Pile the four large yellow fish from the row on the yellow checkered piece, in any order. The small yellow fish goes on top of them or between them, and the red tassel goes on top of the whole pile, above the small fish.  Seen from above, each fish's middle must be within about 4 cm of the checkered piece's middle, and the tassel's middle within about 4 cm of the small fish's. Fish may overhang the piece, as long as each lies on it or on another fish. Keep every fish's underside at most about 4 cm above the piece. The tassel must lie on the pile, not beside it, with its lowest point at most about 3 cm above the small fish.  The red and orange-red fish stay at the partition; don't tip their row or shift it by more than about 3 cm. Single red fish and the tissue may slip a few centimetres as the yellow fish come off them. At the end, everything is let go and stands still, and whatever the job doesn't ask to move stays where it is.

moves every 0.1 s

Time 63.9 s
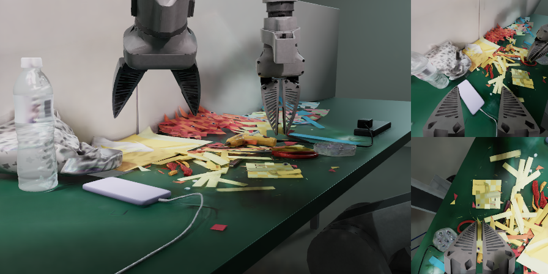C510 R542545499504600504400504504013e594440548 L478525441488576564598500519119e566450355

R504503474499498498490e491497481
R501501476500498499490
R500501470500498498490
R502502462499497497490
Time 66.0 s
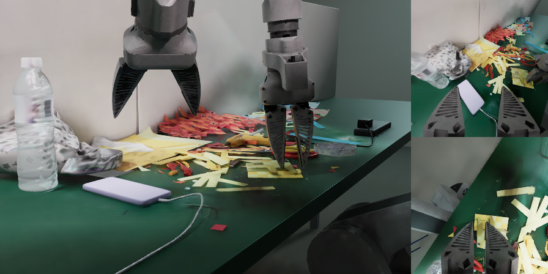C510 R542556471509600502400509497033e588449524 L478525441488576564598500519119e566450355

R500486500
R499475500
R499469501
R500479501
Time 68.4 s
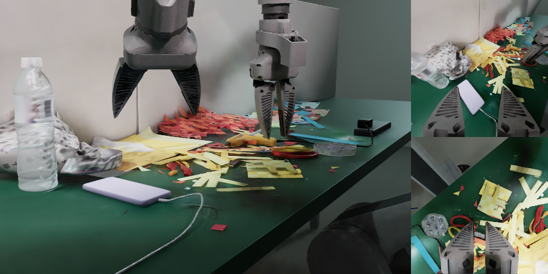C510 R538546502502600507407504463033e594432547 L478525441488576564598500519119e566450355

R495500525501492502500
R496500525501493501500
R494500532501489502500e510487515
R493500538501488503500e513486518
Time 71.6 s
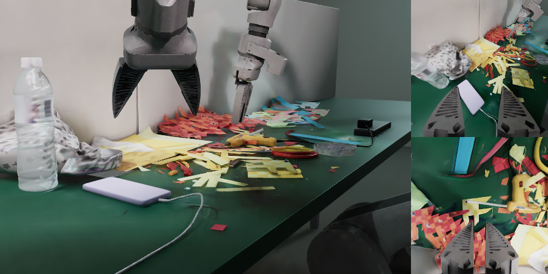C510 R522551582479598506464498407033e612436572 L478525441488576564598500519119e566450355

R505509505
R505509504
R505509505
R505509505
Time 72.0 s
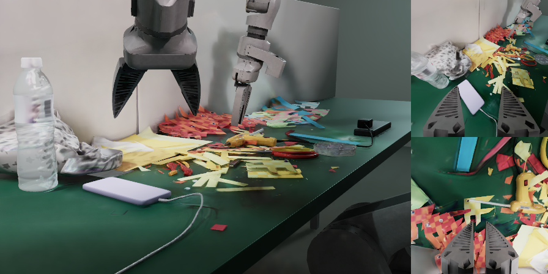C510 R521552583479598507465499406033e611438571 L478525441488576564598500519119e566450355

R506508504
R506507502
R506506501
R506505501
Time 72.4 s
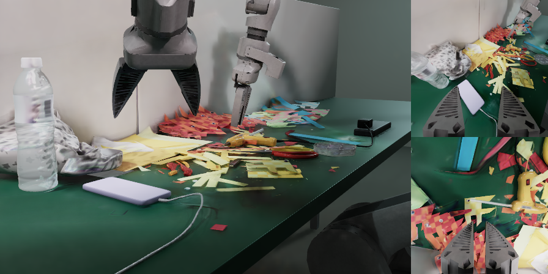C510 R521553584479598507465499406033e611439571 L478525441488576564598500519119e566450355

R506505501
R506505501
R504504500
R502502500
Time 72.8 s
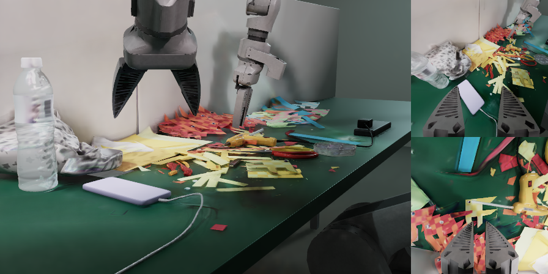C510 R523554584480598507465499406033e611439571 L478525441488576564598500519119e566450355

hold
hold
hold
R500502500
R500504500
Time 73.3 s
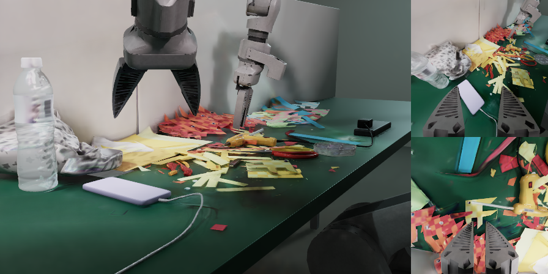C510 R523555584481598507465500406033e611439571 L478525441488576564598500519119e566450355

R499505500
R498505501
R497505501
R497504501
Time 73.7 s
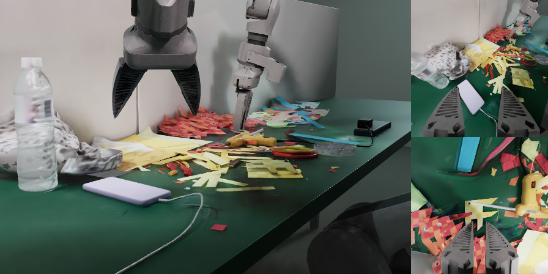C510 R523557584481598507466500406033e610441570 L478525441488576564598500519119e566450355

R498503500
R498503500
R498502501
R498502501
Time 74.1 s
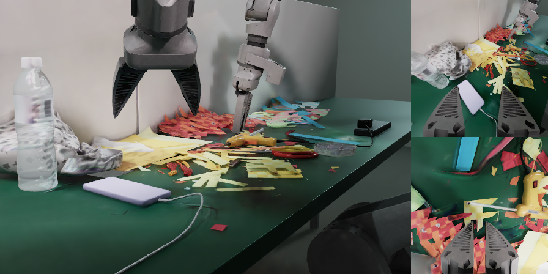C510 R523558584481598507466500406033e610442570 L478525441488576564598500519119e566450355

R498503501
R498503501
R497502501
R497502501
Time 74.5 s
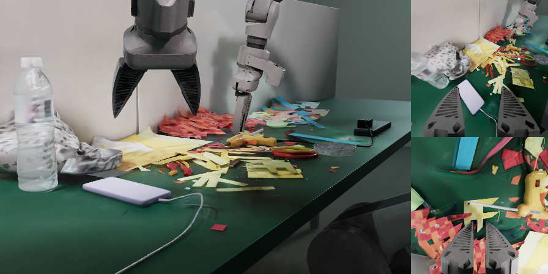C510 R522559584481598507466500406033e610443570 L478525441488576564598500519119e566450355

R498502500
R499502500
R498501501
R498502501
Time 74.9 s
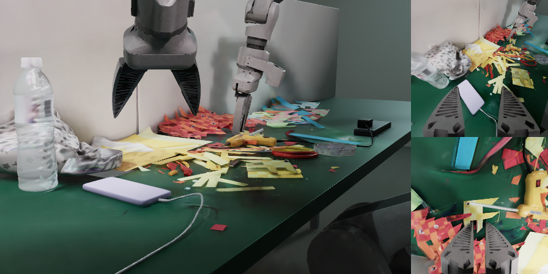C510 R522559584481598506466499406033e610443569 L478525441488576564598500519119e566450355

R500500500
hold
R500499500
R500498500
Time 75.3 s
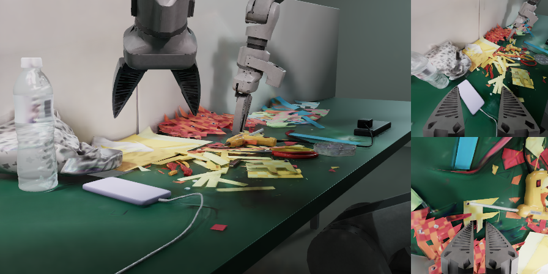C510 R522559584480598507466500406033e610443570 L478525441488576564598500519119e566450355

R500497500
R500498500
R500498500
R499498500
R499498500
R499498500
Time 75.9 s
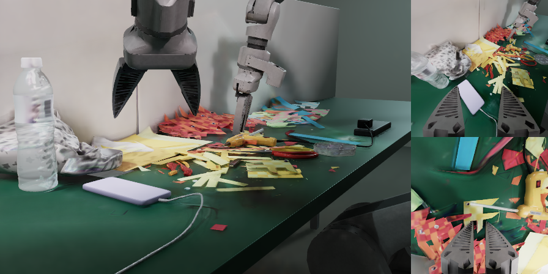C510 R523559584481598507466500406033e610443570 L478525441488576564598500519119e566450355

R499498500500500500467
R499499500500500500467
R499499500500500500486
R500500500500500500486
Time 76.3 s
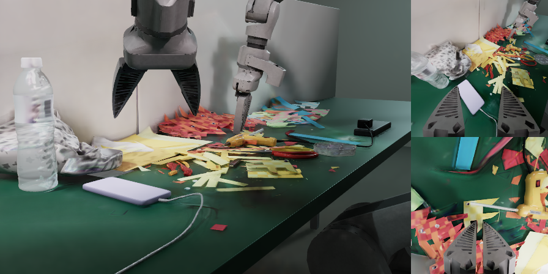C510 R523559584481598507466500406016e610442570 L478525441488576564598500519119e566450355

R500500500499500500486
hold
hold
hold
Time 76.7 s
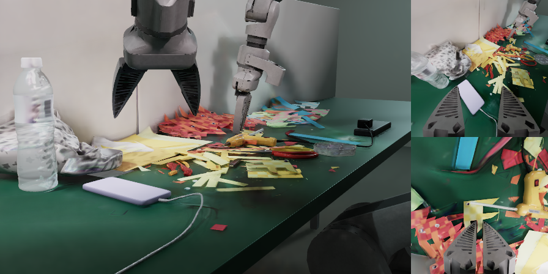C510 R522559584480598506465499406016e610442570 L478525441488576564598500519119e566450355

hold
R500501498
R498501496
R497501495
R498501495
R497500494
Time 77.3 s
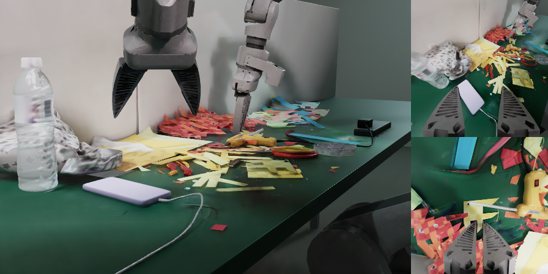C510 R522559584481598507466500406016e609443569 L478525441488576564598500519119e566450355

R496500493
R495500493
R496499494
R496499494
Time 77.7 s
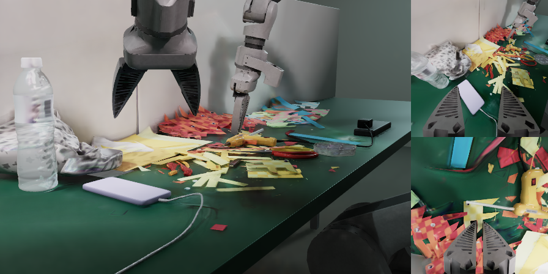C510 R521559582481598507466500406016e608443568 L478525441488576564598500519119e566450355

R496499493
R496500493
R496500494
R496498496501502501490
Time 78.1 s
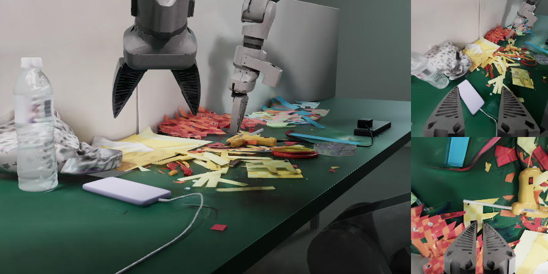C510 R520559581481598507465500406016e608444568 L478525441488576564598500519119e566450355

R495497498501505503490
R492495499501506505490
R492493502501506505490
R492492503501506505490
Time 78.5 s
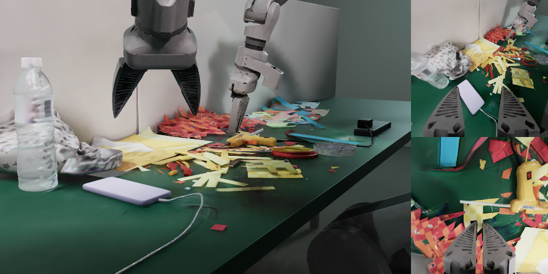C510 R519559581477597511459501409016e610442570 L478525441488576564598500519119e566450355

R493492503501506505490
R494493502501505504490
R494493503501505504490
R493493503501506505490
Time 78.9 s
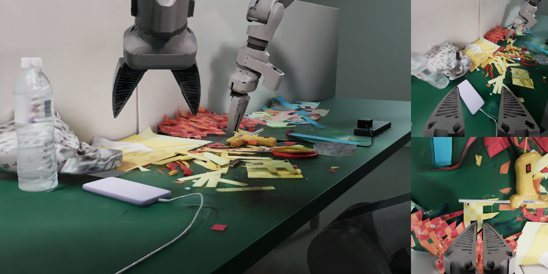C510 R518558582474595515452501412016e613440573 L478525441488576564598500519119e566450355

R493493504501506505490
R494493503500505504490
R494492502500504503490
R494492502501504503490
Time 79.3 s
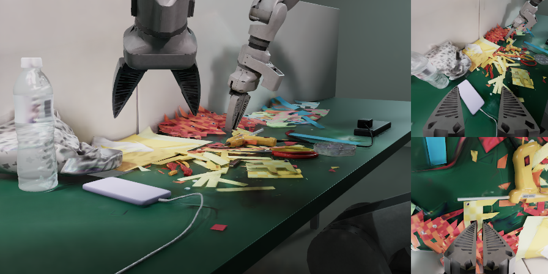C510 R517557583471594518447500415016e615439575 L478525441488576564598500519119e566450355

R494491502501505504490
R495492502500504503490
R496492502
R496491501
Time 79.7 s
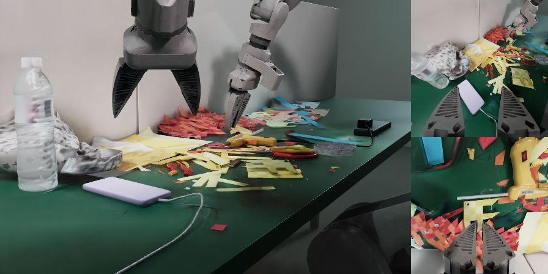C510 R516555584469593520444499417016e616438575 L478525441488576564598500519119e566450355

R496490500500502501490
R497492499
R496492500
R496491501
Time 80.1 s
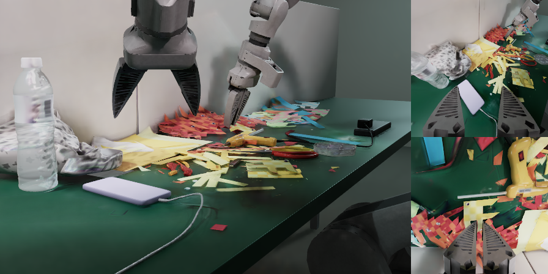C510 R516553584469593520443499418016e616437575 L478525441488576564598500519119e566450355

R496490500499502501490
R497492500
R497492500
R497491501
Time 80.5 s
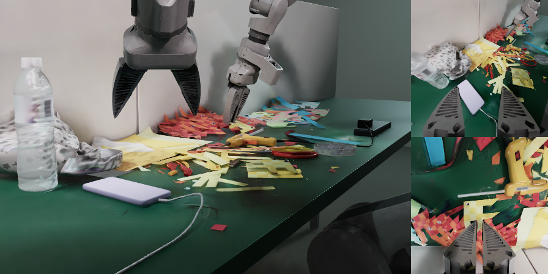C510 R516551584470593520442499418016e617437575 L478525441488576564598500519119e566450355

R497490500500501501490
R497492500e502502501
R496494500e501503501
hold
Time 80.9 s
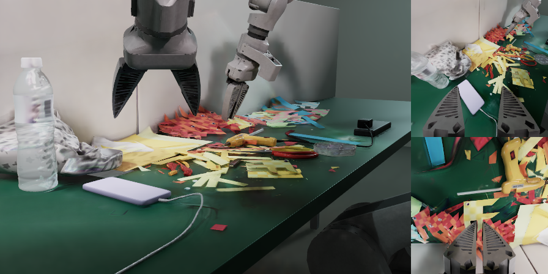C510 R515549584469593520442498419016e617437576 L478525441488576564598500519119e566450355

hold
hold
hold
hold
hold
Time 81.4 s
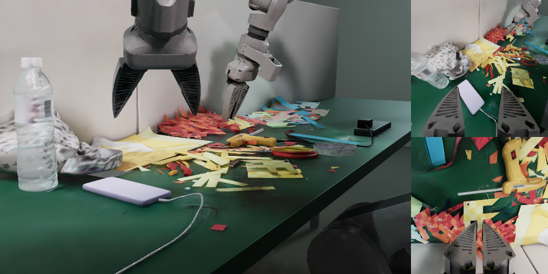C510 R515549584469593520442498419016e616437575 L478525441488576564598500519119e566450355

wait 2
R502487488496504494490
R504475476492507488490
R501482466494506492490
R503497463498504497490
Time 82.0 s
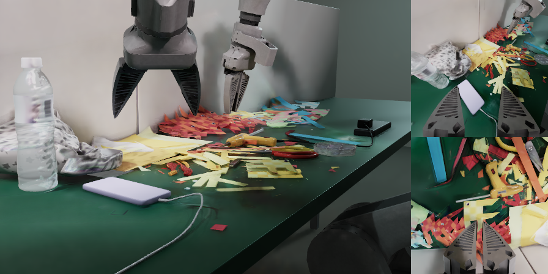C510 R517543575481597516435500424016e610436571 L478525441488576564598500519119e566450355

R504501461499504499490
R500497475499503500490
R500497476499503500490
R502498469499505500490
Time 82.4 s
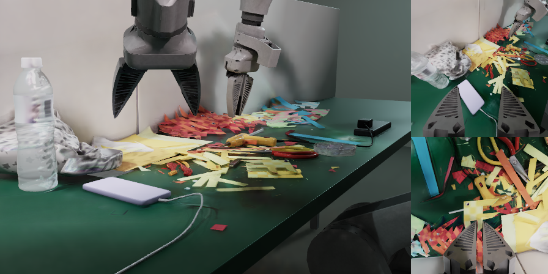C510 R519544563483597515431500428016e609435569 L478525441488576564598500519119e566450355

R503499461498505500490
R501498475499503500490
R501498476499503500490
R503498468499505500490
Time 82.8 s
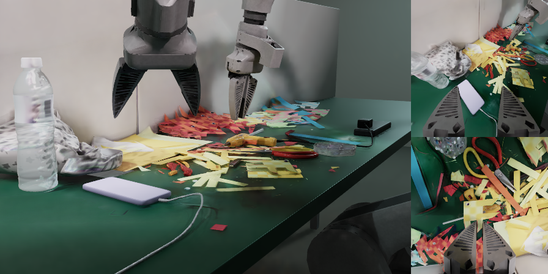C510 R521544552485598515427499432016e607434567 L478525441488576564598500519119e566450355

R504499462498505499490
R502499476499503499490
R503500476499503500490
R505501467498504499490
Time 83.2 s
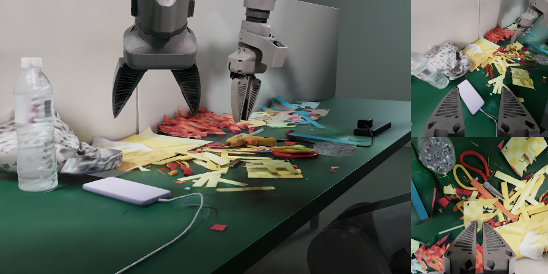C510 R522544540486598514424498436016e605433564 L478525441488576564598500519119e566450355

R506501461498505499490e488493484
R504502475499503499490e491491487
R502499477500503500490
R503499470499505500490
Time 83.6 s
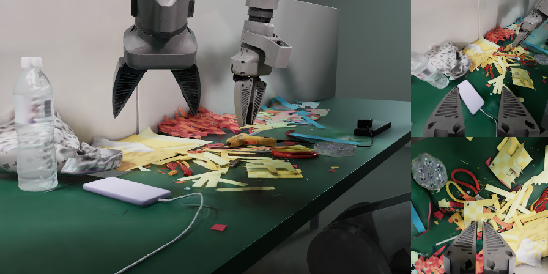C510 R524545528488598513420498440016e601432559 L478525441488576564598500519119e566450355

R505500463499505499490
R504501476499503499490
R505502475499503499490
R506502468499504498490e489494480
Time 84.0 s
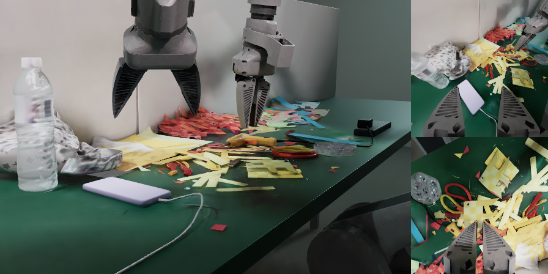C510 R526545517490599512417499444016e597432554 L478525441488576564598500519119e566450355

R507503461498504498490e487494475
R501499478
R501499478500504500490
R503499468499505500490
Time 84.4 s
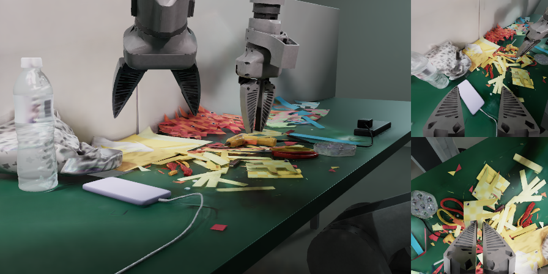C510 R527545505492599511414499449016e594432547 L478525441488576564598500519119e566450355

R506501462499505499490
R506502476499503499490
R505506476499503499490
R506509469499505499490
